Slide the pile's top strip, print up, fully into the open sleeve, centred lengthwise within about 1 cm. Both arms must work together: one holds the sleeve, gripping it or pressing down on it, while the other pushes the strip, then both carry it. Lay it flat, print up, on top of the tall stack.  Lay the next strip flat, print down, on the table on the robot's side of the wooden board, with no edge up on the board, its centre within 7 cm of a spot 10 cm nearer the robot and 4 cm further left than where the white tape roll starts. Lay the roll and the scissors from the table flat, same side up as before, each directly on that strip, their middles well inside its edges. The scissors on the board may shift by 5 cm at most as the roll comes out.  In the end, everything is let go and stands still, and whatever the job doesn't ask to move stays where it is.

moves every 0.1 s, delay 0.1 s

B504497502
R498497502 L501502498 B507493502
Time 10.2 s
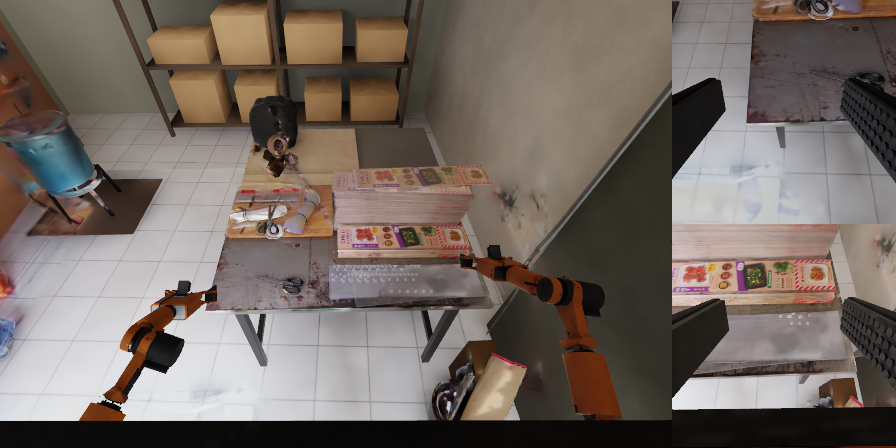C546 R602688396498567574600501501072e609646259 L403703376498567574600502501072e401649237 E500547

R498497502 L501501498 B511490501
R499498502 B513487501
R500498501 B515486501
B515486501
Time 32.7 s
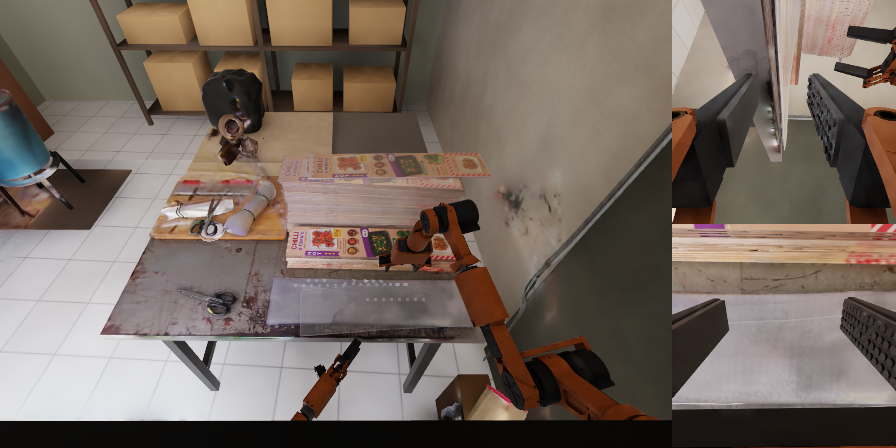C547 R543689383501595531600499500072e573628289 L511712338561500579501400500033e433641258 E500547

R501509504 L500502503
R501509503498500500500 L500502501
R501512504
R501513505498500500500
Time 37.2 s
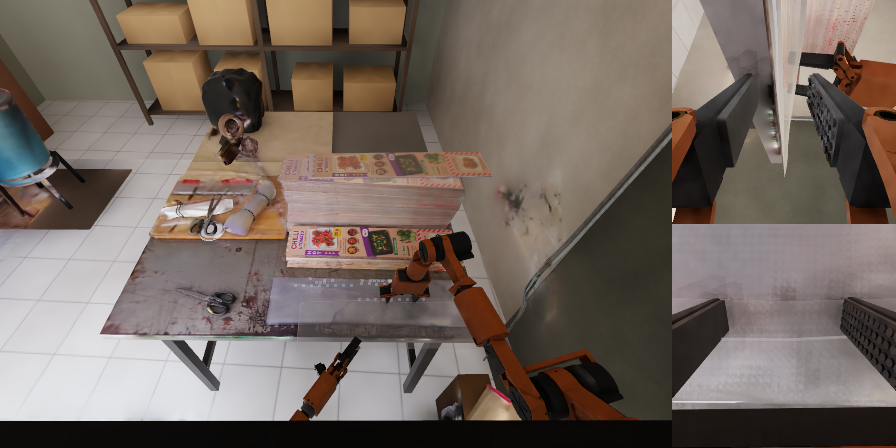C547 R545712371499598519600501501072e575632284 L511711339561500579501400500033e433640258 E500547

R498489502 L500500500500500500466
R497487502 L500500500500500500477
R497486503 L501500500500500501494
R497486503 L500501500500500500493
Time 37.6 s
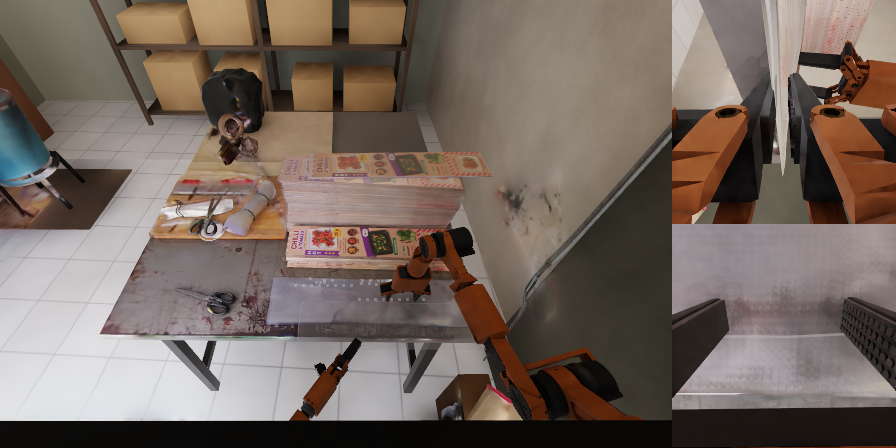C547 R545708371500598519600500501072e575632284 L511711339561500579500400500007e433640258 E500547

R497486503 L500500500500500500493
R497488502
R495489501
R492489501
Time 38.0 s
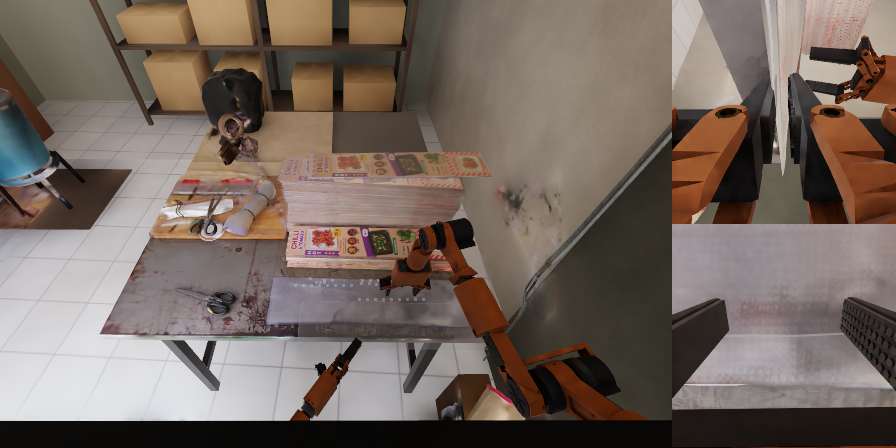C547 R543703372500598519600500501072e574630286 L512711339561500579501400500007e433640258 E500547

R491489501
R491489500
R492488500
R492488500
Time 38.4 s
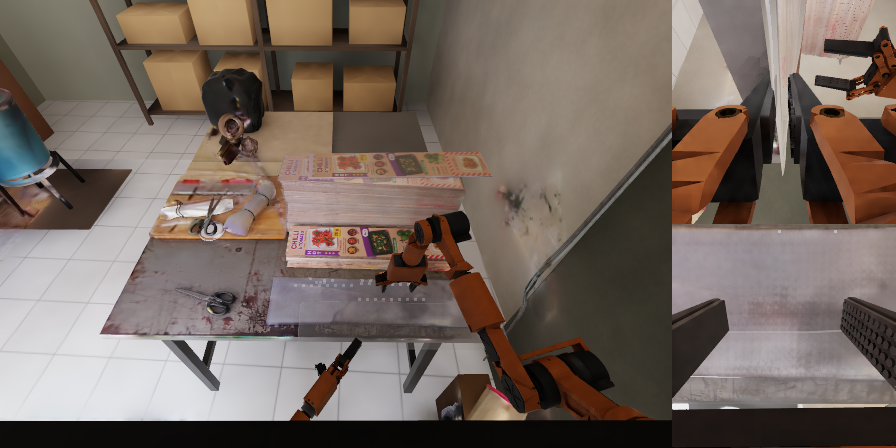C547 R540698372500598519600500501072e572629287 L512711339561500579501400500007e433640258 E500547

R492490500
R491491500
R490490500
R490490499
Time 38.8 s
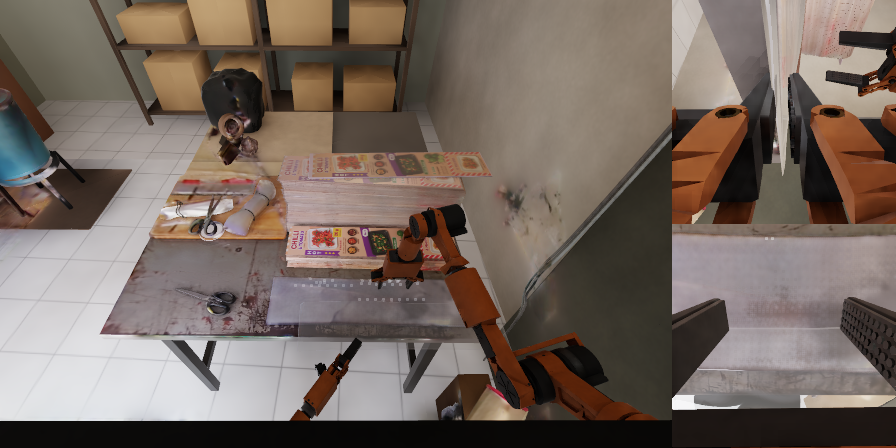C547 R536693372500598519600500501072e570628289 L512711339561500579501400500007e433640258 E500547

R489490499
R489490499
R490490499e500496507
R490490499e501495507
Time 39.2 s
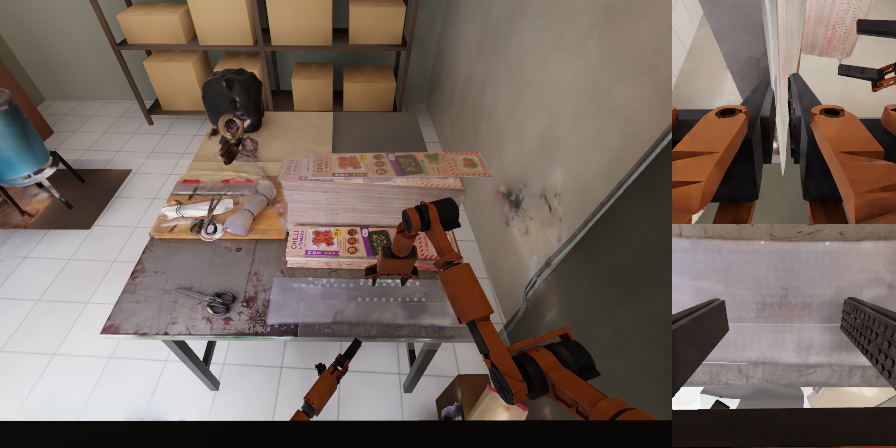C547 R531689371500598519600500501072e568626290 L512711339561500579501400500007e433640258 E500547

R492493500
R493493500
R491491499 L500500500
R489490499 L500499500
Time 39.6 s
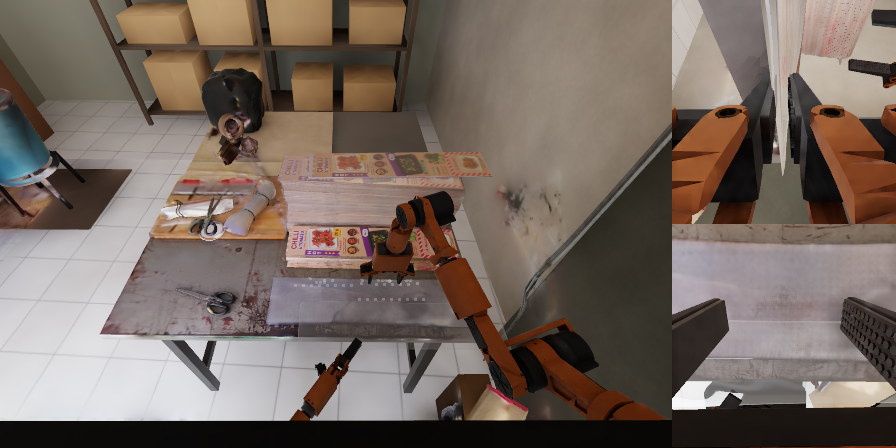C547 R528686371500598519600500501072e567625292 L512711339561500579501400500007e433641258 E500547

R489490500
R489490499 L500499500e480510484
R490490499e500494508 L500498500e478511482
R490491499e501494508 L497501498
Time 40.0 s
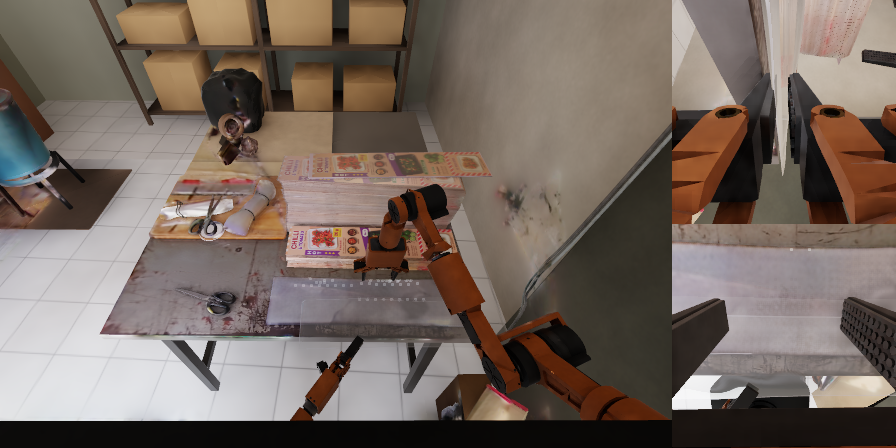C547 R523681371500598519600500501072e564623293 L512710339561500579501400499007e430642255 E500547

R494493500
R493493500 L499498501
R490492499 L499496501
R489490499 L498496501
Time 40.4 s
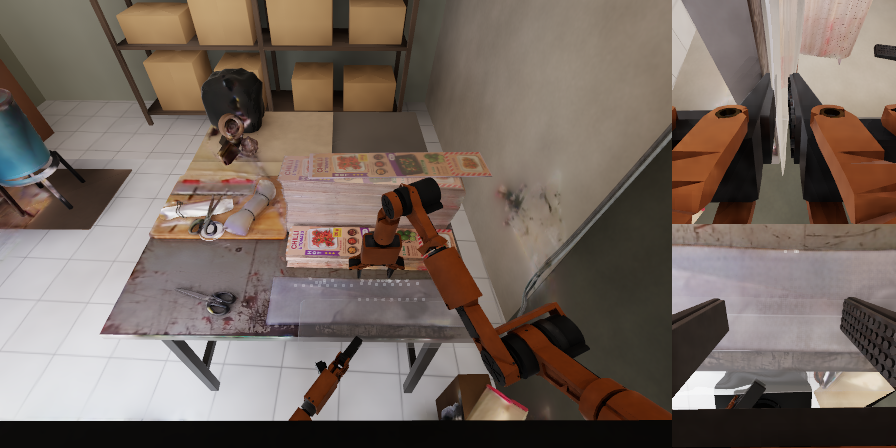C547 R520678371500598519600500501072e563621295 L512709340561500579501400499007e425644252 E500547

R489490499 L498496501
R489490500 L498496501
R490490500e498493508 L498496501
R490490499e499493508 L498495501
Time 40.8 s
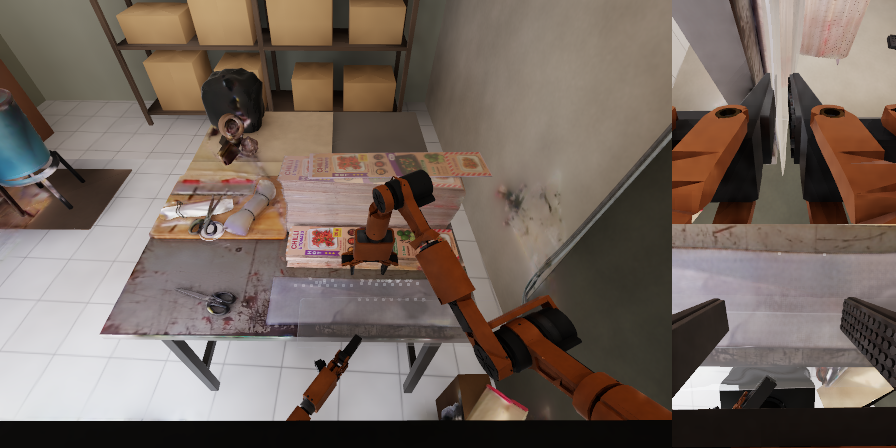C547 R516673370500598519600500500072e561618297 L511707340561500579501400499007e421645249 E500547

R494494500 L499497501
R492495500 L497497502
R489493500 L495494506
R487492500501500500500 L493493507
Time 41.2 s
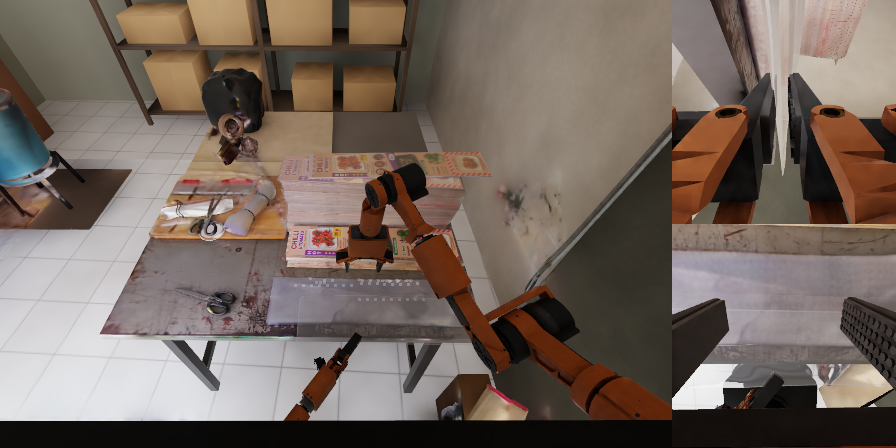C547 R512671370500598519600500501072e559616299 L511705341561500579501400499007e418646247 E500547

R488492501 L493493506500501500493
R488492500501499500500 L494493506
R488492501 L494493506
R488493501e496493506 L494493506
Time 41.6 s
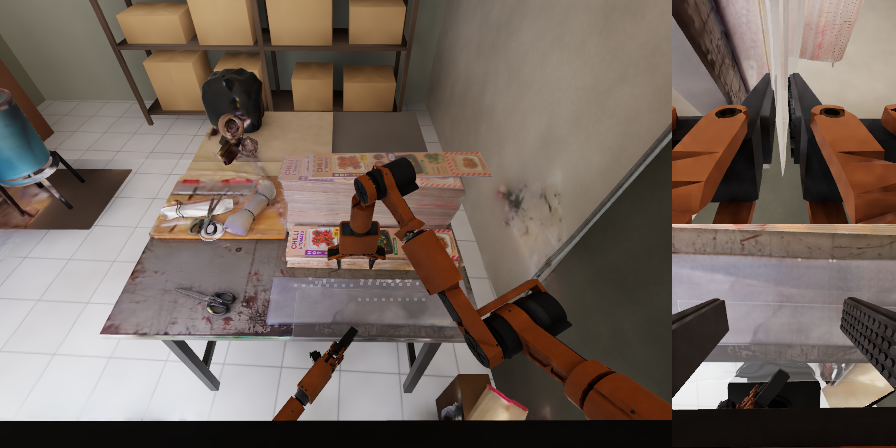C547 R508667371500598520600500501072e556613300 L508702344562500578501400499007e412647246 E500547

R487494501501499500500e497493506 L492494508
R487494502502499500500 L491494509500501500493
R487495502 L491493510
R487496502502499500500 L491494510
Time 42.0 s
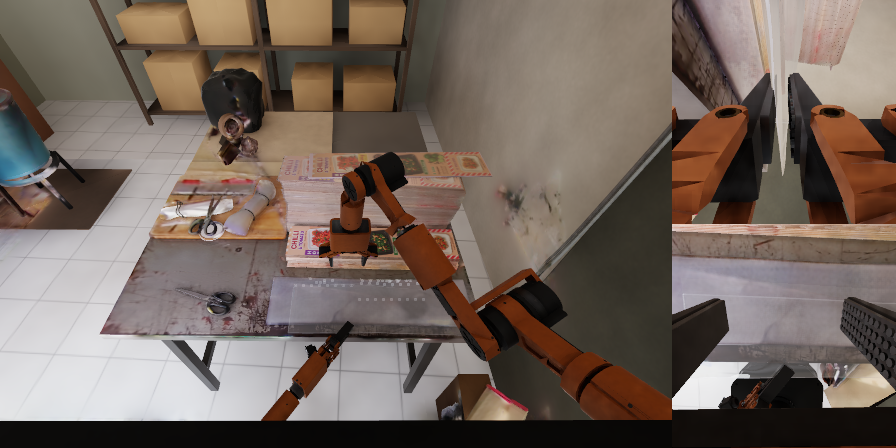C547 R502665371500598522600500502072e553610301 L505700347563501578502400500007e408647246 E500547

R487496502 L491494510
R487496502 L491494510
R487495502502499500500 L491493510500501499493
R489496501 L493494508
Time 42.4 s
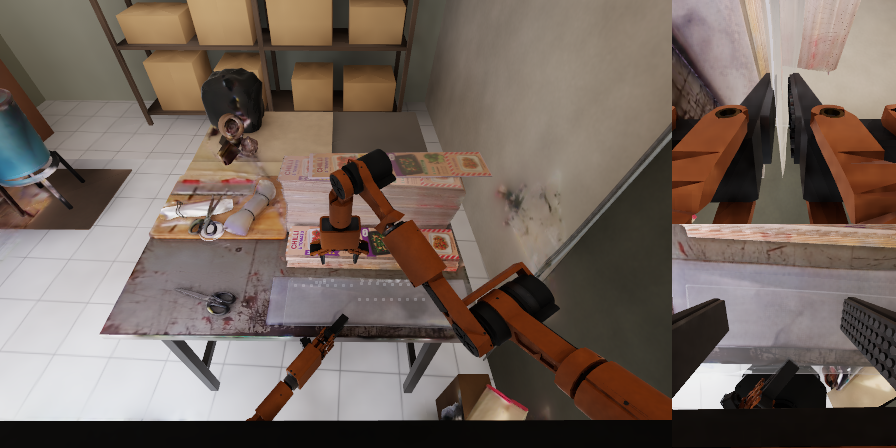C547 R497663372500597524600500503072e550607302 L501697351563501578501400500007e404647247 E500547

R490497501 L493495508e494500498
R488496503501499500500 L492494509e494500498
R486496503502499500500 L491493510500501500493
R486496502 L491494510
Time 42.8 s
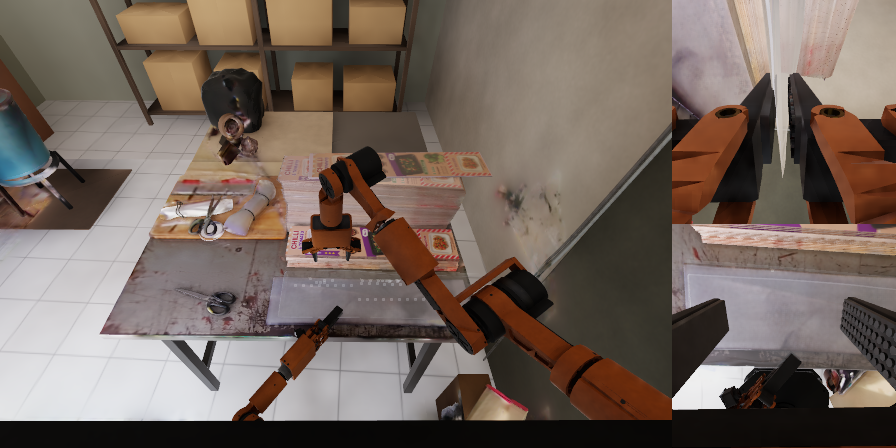C547 R492662373499597526600500504072e547605302 L498695355563501577501400500007e401647248 E500547

R487496502502499500500 L491493510
R487496503e496494502 L491493509
R488497502502499500500 L491494509
R489496502 L493495509500501500493
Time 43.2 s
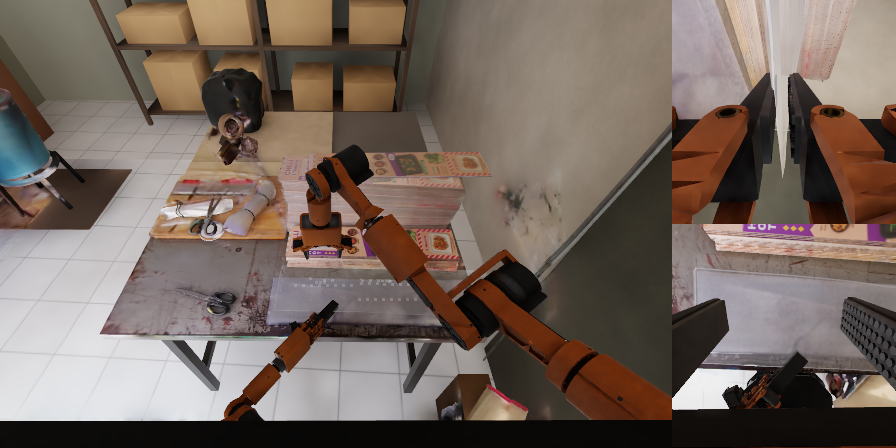C547 R487660374499596529600499505072e544602302 L495692358564501577501400500007e397646249 E500547

R489497501 L496497505
R490498502501499500500 L498499502
R491497502
R492498501501499500500
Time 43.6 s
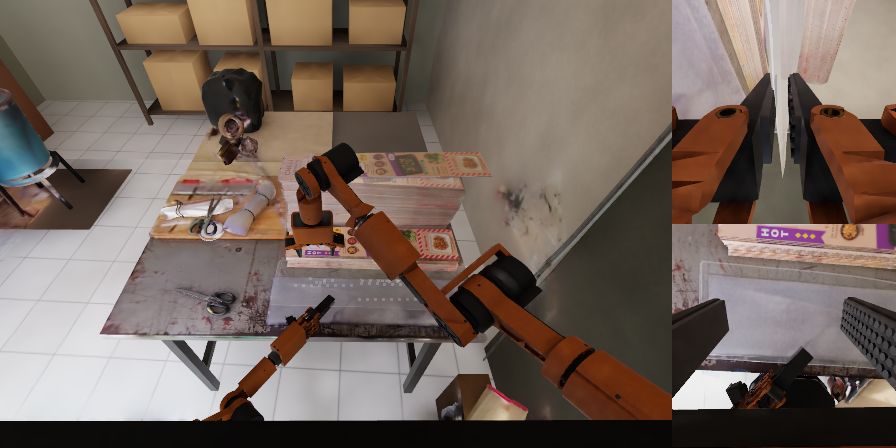C547 R483659375499595530600499506072e542599303 L493691360564501576501400499007e396646251 E500547

R493498501
R494499501501500500500
R494498502
R495498501501499500500
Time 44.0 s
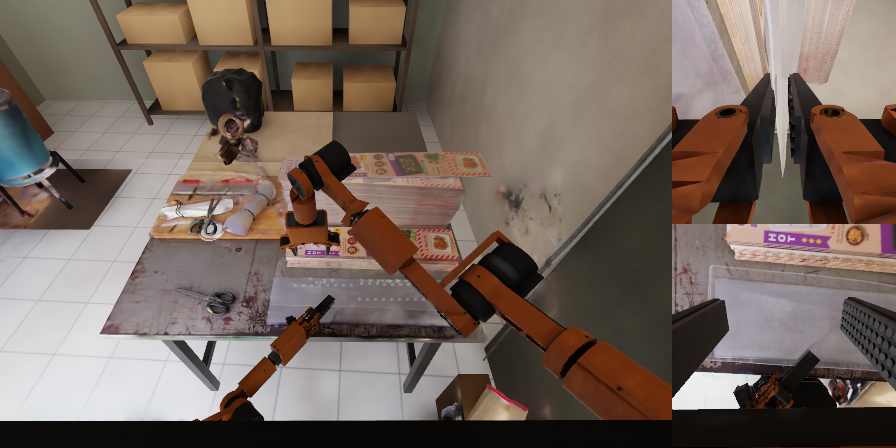C547 R480658375499595531600499506072e542597305 L493691360564501576501400500007e396646251 E500547

R496498502e501498502
R495499501
R495499501
R496499501501500500500
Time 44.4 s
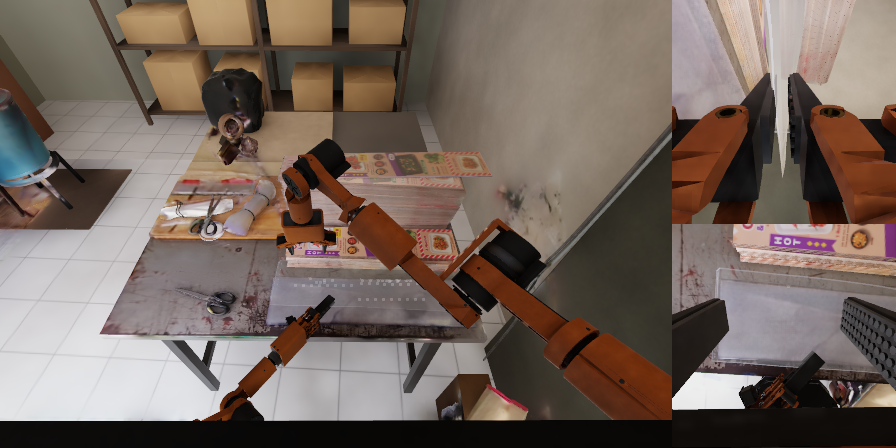C547 R479657376498595532600500507072e543594307 L493691360564501576501400500007e396645251 E500547

R496499501
R495499501
R495497501500499500500 L500498500
R495497501 L501497500e512483507
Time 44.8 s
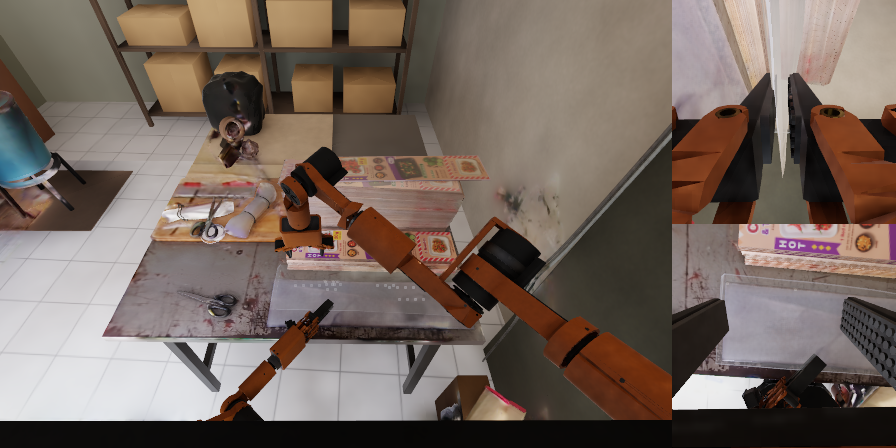C547 R479666379497594533600500507072e545599310 L495699363564500577501400500007e399649256 E500547

R495497500 L500502500
R496497500500500499500 L501504500
R498499501 L500505500
L500506499
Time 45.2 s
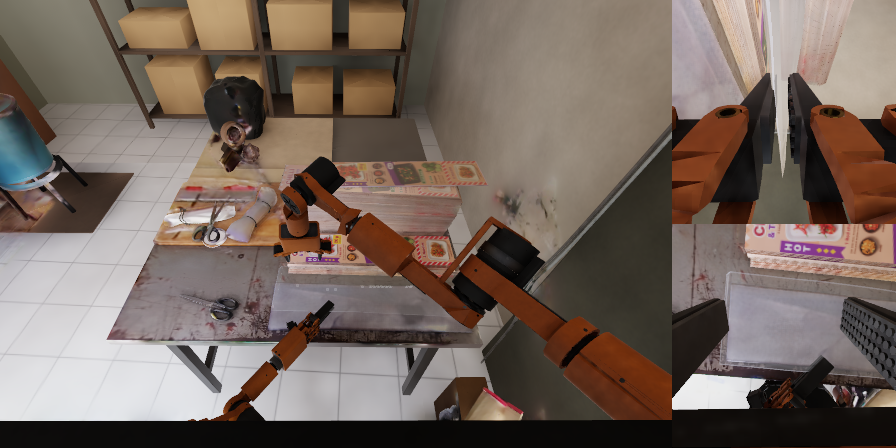C547 R481671376496594534600501508072e549600307 L498704361564501577501400500007e406650256 E500547

L500505499
L500504499
L500503499
hold
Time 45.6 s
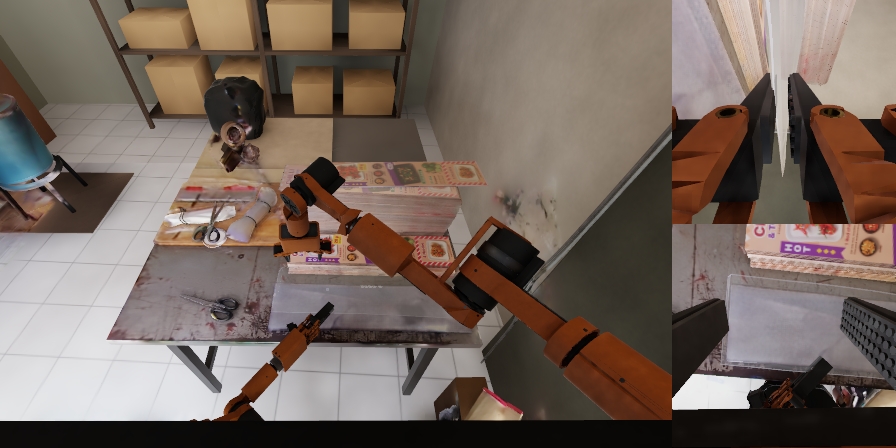C547 R481671376496594534600501508072e549600307 L498706360564501577501400500007e407650256 E500547

hold
hold
hold
R500500500500500500500 L500503502
L500507503
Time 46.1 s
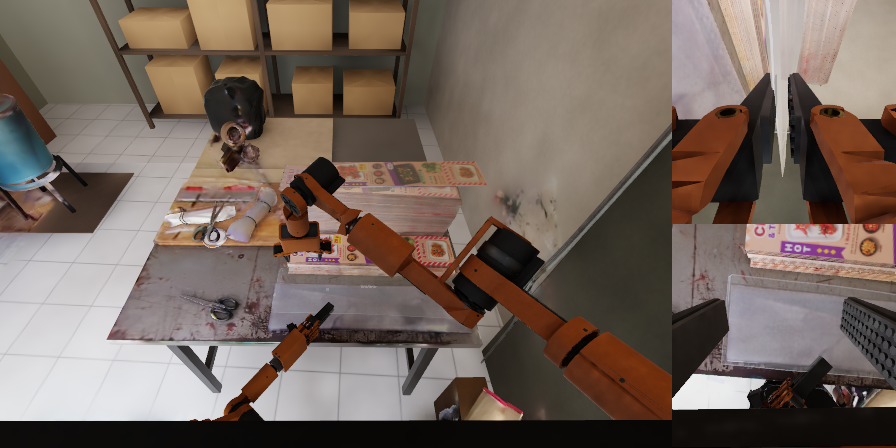C547 R481671376496594534600501508072e549600307 L498706360564501577501400500007e408650257 E500547

L500507503
L500506503
L500506503
L500505502
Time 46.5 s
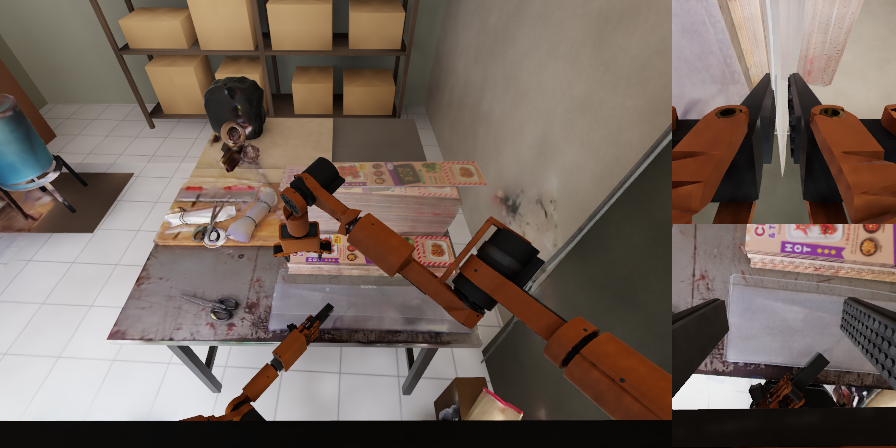C547 R481671376496594534600501508072e549600307 L498710362564501577501400500007e412649261 E500547

L501504502
L501504502
L501504502
L500504502
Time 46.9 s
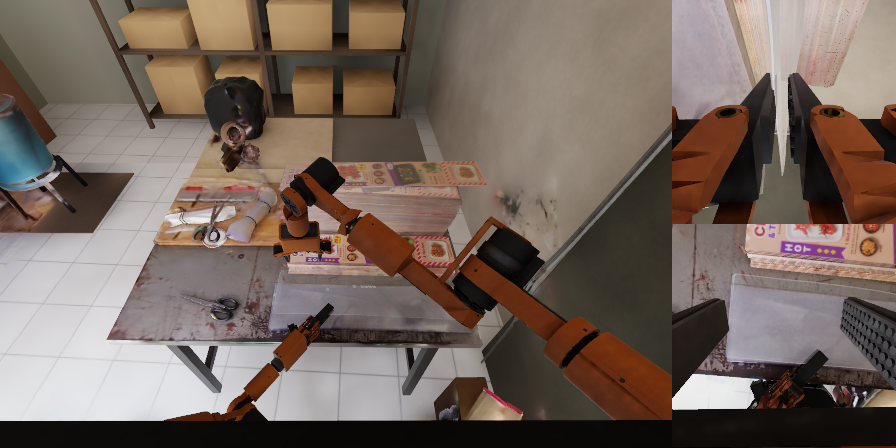C547 R481671376496594534600501508072e549600307 L498712362564501577501400500007e416648265 E500547

L500503502
L500503502
L501503502
L501503502
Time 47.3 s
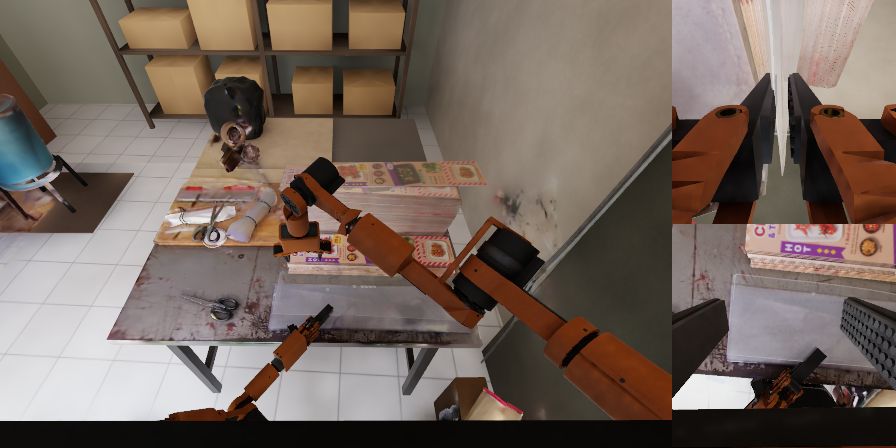C547 R481671376496594534600501508072e549600307 L498714363564501577501400500007e421646269 E500547

L501502502
L501502502
L501503502500499500493
L500504501
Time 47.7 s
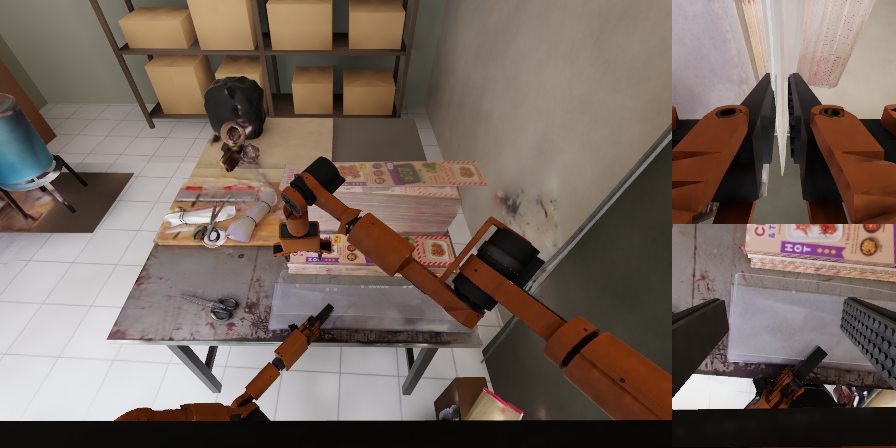C547 R481671376496594534600501508072e549600307 L498715363564501577501400500007e426644272 E500547

hold
hold
hold
hold
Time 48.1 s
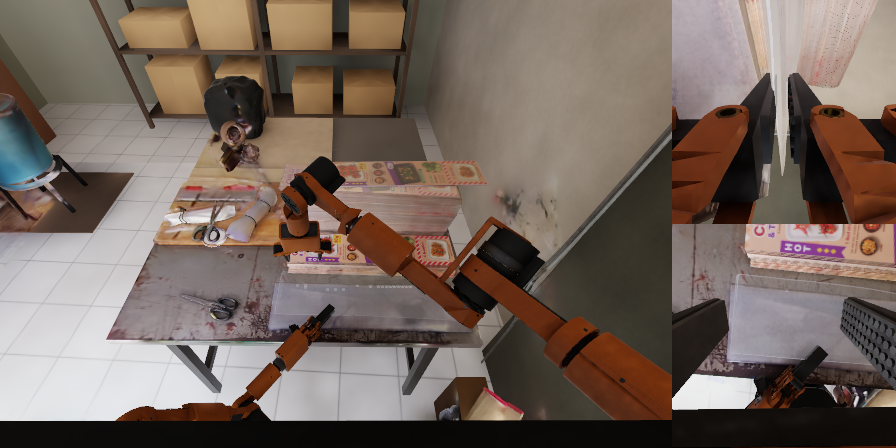C547 R481670376496594534600501508072e550601308 L499714364564501577501400500007e426643272 E500547

R510506510503501500500
R519512520505501500500
R524516523506501500500
R514510514504501500500
R514511514503501500500e505513494
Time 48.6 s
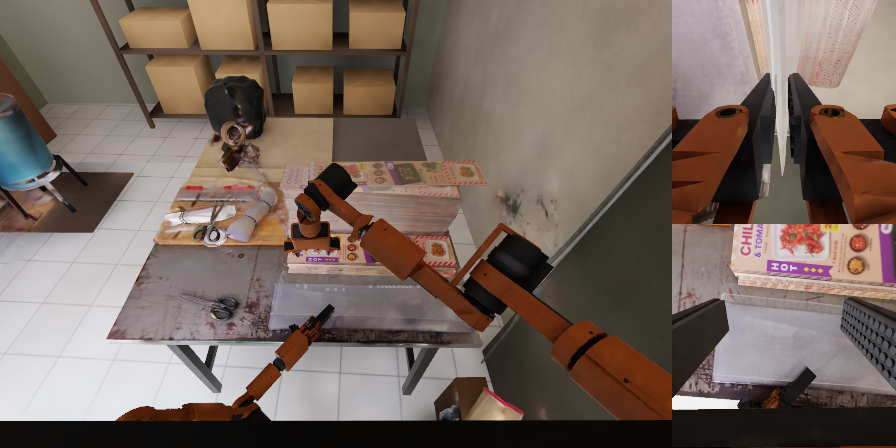C547 R489675384497591540600500506072e555606307 L499714364564501577501400500007e426643272 E500547

R519513520505501500500e508517493
R522516522506502500500
R514511514504502500500
R513510514504501500500
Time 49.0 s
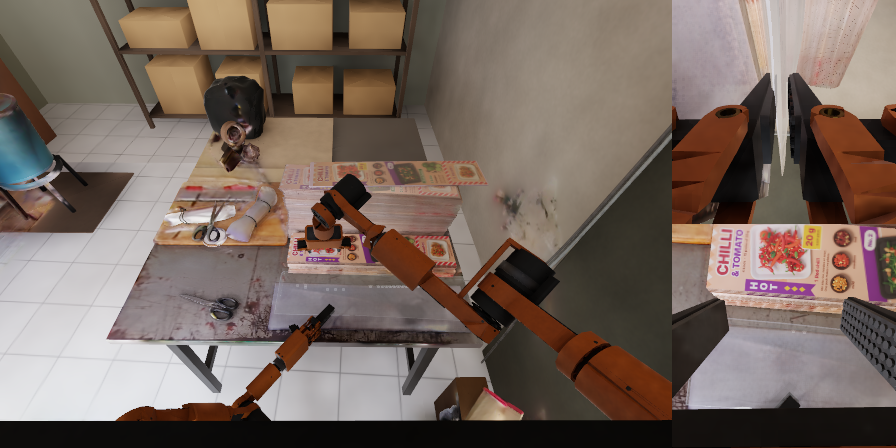C547 R496680392498588547600500505072e559611306 L498714364564501577501400500007e426643272 E500547

R520513520505501500500
R523515523506502500500
R514510514504501500500e505510494
R514510513503501500500e504510493
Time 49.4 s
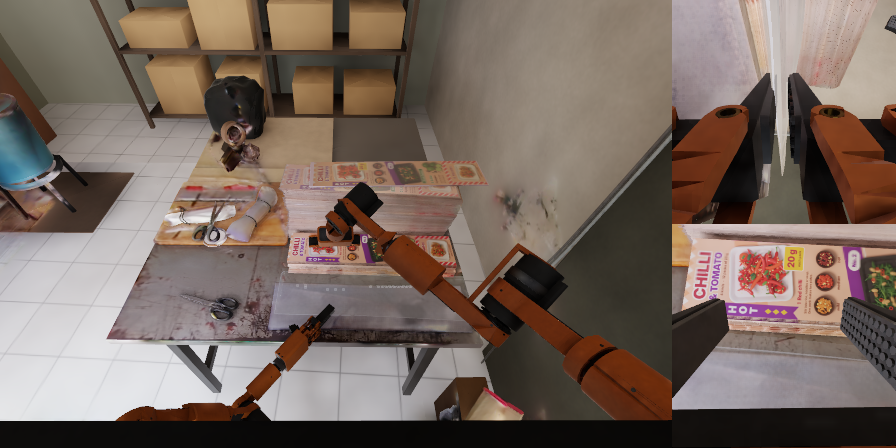C547 R503684399498584554600499504072e564614305 L498714364564501577501400500007e426643272 E500547

R519514519505502501500
R521515522506501500500
R514510514504501500500
R514509514504501500500
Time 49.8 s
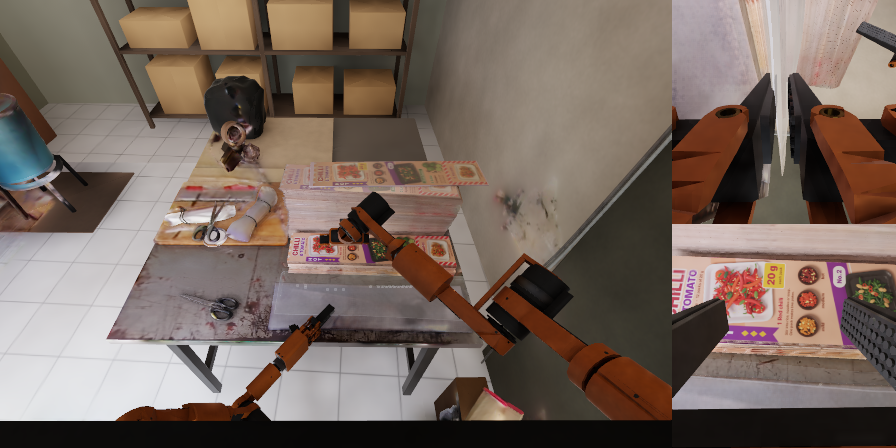C547 R510689407499581559600500502072e566617304 L498714364564501577501400500007e426643272 E500547

R519513520505501500500
R521515522506501500500
R514510514504501500500
R514510514504501500500
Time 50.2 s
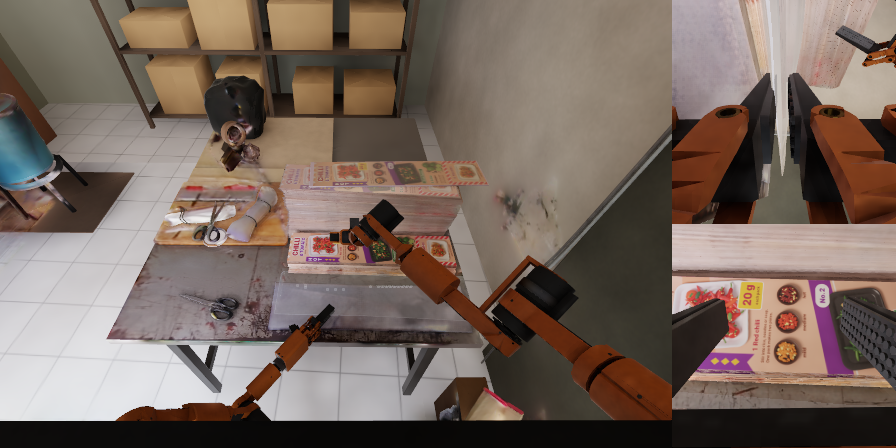C547 R517694414500576565600500500072e568618304 L498714364564501577501400500007e426643272 E500547

R520513521505501500500
R521514521505501500500e496500498
R514509513504501500500e495501497
R510508510503501500500
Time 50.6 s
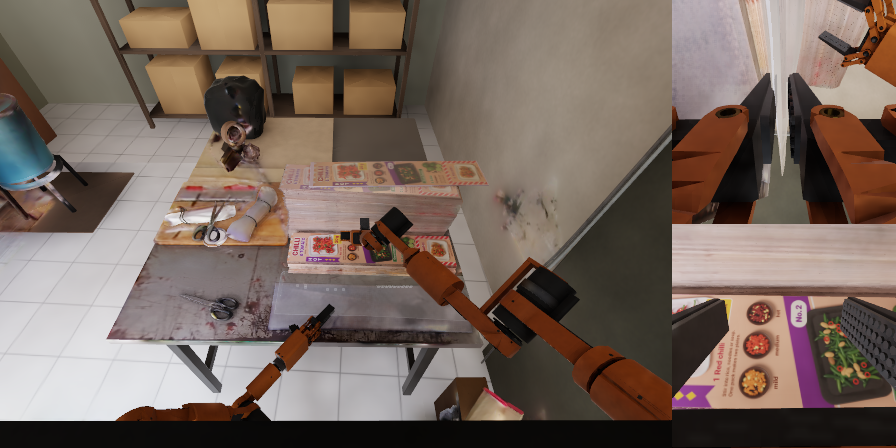C547 R525699422501571570600500499072e568618304 L498714364564501577501400500007e426643272 E500547

R510508511503501500500
R510506511
R508505509502500500500
R505504507503501501500
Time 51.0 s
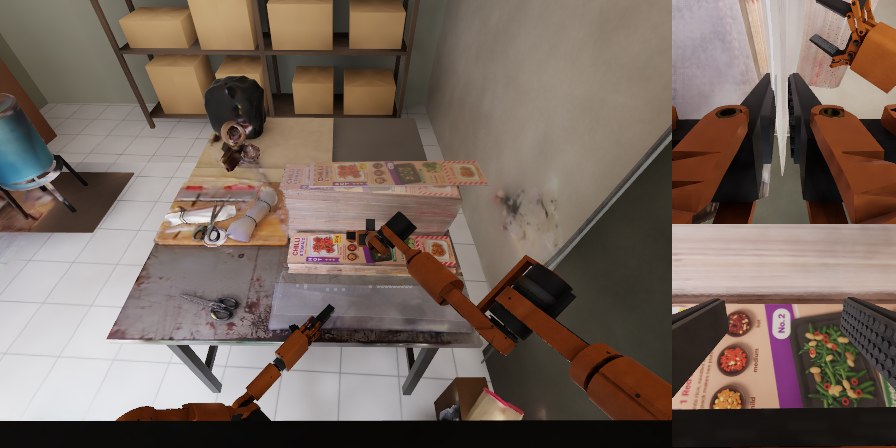C547 R528701426501569573600500498072e566616304 L498714364564501577501400500007e426643272 E500547

R505504505
R504503504
R503501504501500500500
R503502504
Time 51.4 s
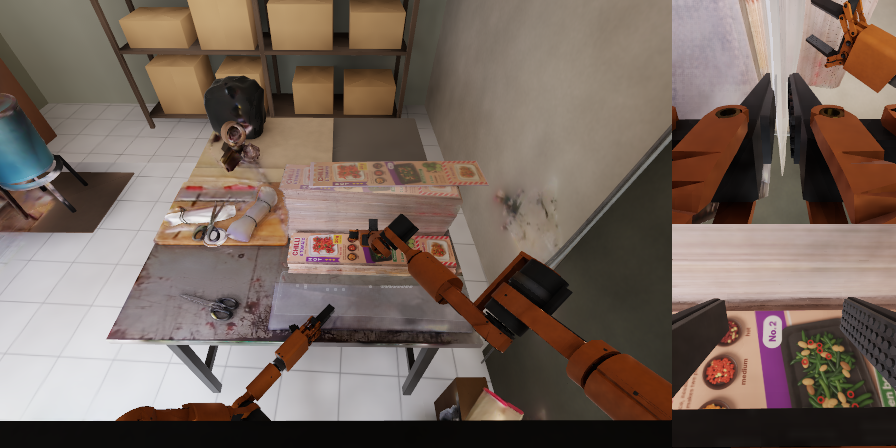C547 R530703428502567574600501497072e564615305 L498714364564501577501400500007e426643272 E500547

R503502504
R502501504501500500500
R501501503
hold
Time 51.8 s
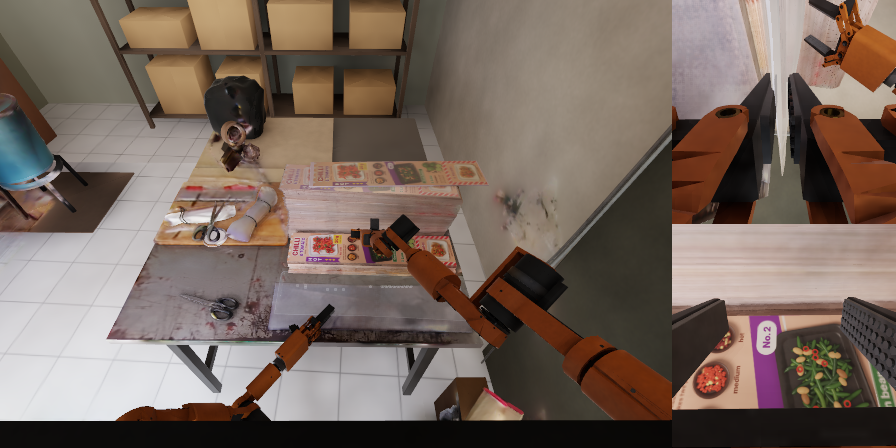C547 R532704429502567575600501497072e562613306 L498714364564501577501400500007e426643272 E500547

hold
hold
hold
R501504501500500500460
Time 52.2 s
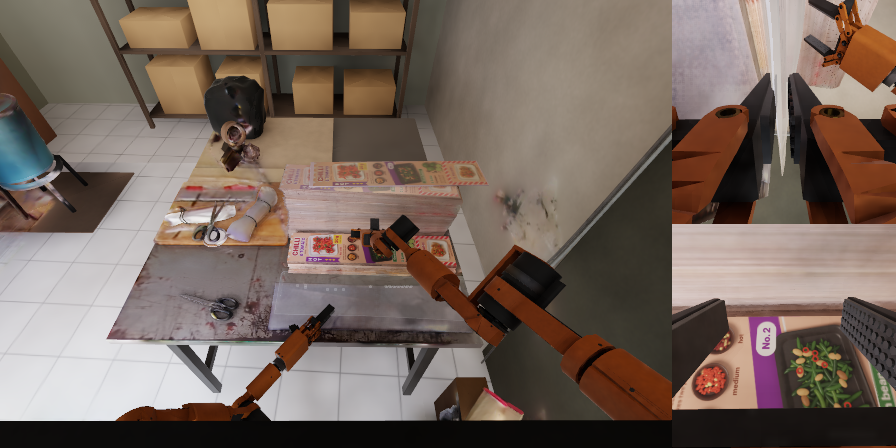C547 R532704429502567575600501497072e561612306 L498714364564501577501400500007e426643272 E500547

R502505501501499501460
R499501501501499501460
R501501500500500500463e495498499
R502502500500501500481e491495500
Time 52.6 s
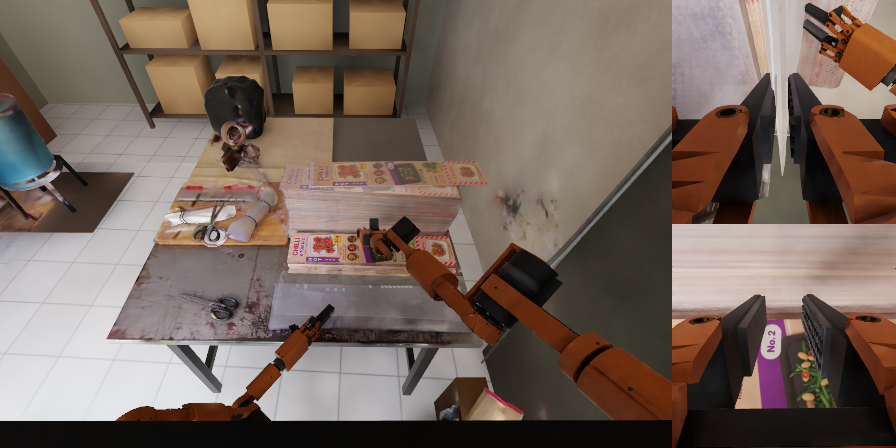C547 R533705429501566575600501498012e559611306 L498714364564501577501400500007e426643272 E500547

R499500501500500500495
R499500500500500500506
R500500500500500500506
R500501500500500500506
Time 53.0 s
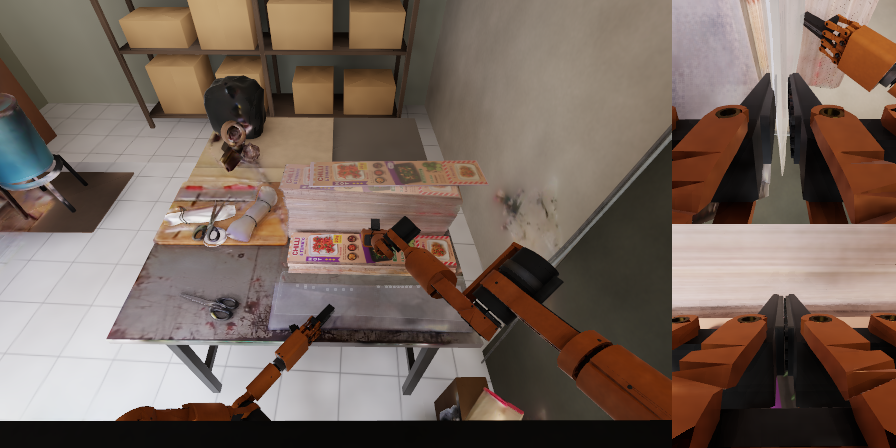C547 R531704430500566575600501498000e558609306 L498714364564501577501400500007e426643272 E500547

R500501500500500500506
R500502500500500500506
R501502500500500500505
R500502500500500500505
